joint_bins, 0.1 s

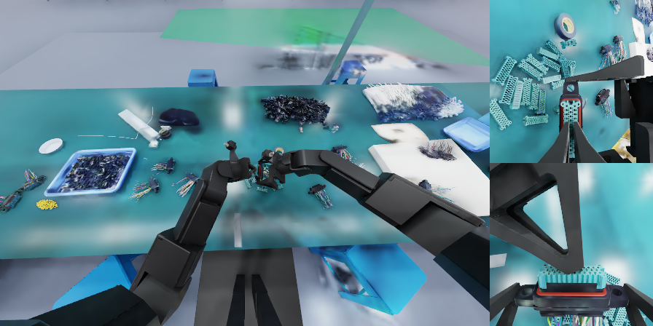R joints -27 34 54 -92 -36 38 33, 460 -38 138, 10 75 -65, 99 -13 1, 93. L joints 0 -3 -24 109 45 25 -62, 461 -8 162, 39 -68 -62, -9 -70 71, 4. Torso joints 33. Base. Camera 219 25 628, 50 0 -87, 0 -100 0

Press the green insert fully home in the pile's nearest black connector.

128 128 128 128 128 128 128 131 128 129 127 126 128 127 130 14 128 128 128 128
